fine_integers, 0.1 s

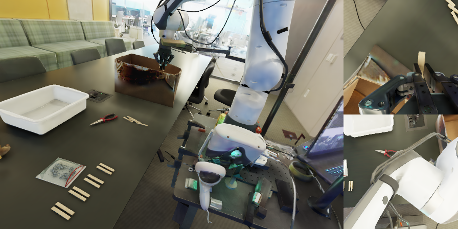R 502 -294 310, 0 1 -100, 69 73 1, 10. Camera 89 662 599, 25 -82 -51, -91 -38 16
50180,-29373,31017,-11582,-29163,-143,962

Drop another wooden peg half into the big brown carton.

52699,-33475,31378,-10115,-29742,-30,35
